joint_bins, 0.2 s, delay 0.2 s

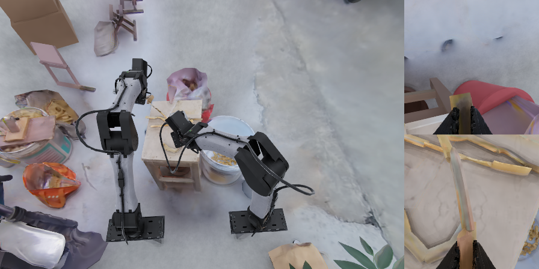R joints 44 101 67 -22 15 18, 347 43 88, 56 18 -81, 34 -94 3, 11. L joints -3 136 124 -53 -18 -85, 563 250 93, 42 28 -86, 91 -15 39, 11. Camera -126 -10 874, 51 -3 -86, -6 -100 0

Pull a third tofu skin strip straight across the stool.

125 128 128 128 125 123 0 128 127 126 131 129 129 0
